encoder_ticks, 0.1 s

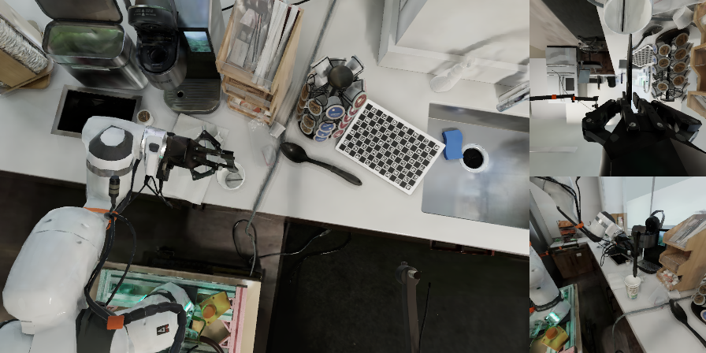R joints 20 -5 -9 -136 -71 89 133, 446 -173 275, -5 -96 -26, 100 -5 1, 21. Camera 276 -288 1127, 17 2 -99, 13 -99 0
2275,1990,1943,505,1241,3064,3566,21

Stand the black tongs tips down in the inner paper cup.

2276,2000,1943,504,1246,3069,3574,0
